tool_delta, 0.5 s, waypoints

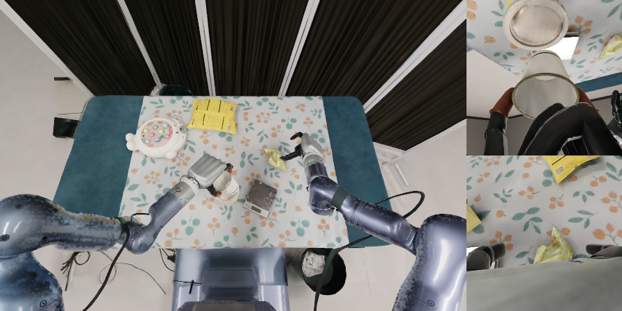R 210 695 320, -65 70 29, 49 10 87, 90, tips -14 70 141, -21 148 144, -27 74 91, -40 77 73, -56 76 66. L -29 659 181, 63 75 -20, 42 -11 90, 67, tips 26 71 140, 44 133 155, 35 73 86, 44 77 67, 58 79 57. Camera 847, 0 92 39, 100 0 0

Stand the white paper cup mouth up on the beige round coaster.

R463529516488475506506t500500500i500500500 L508496518514533508498t500500500i500500500
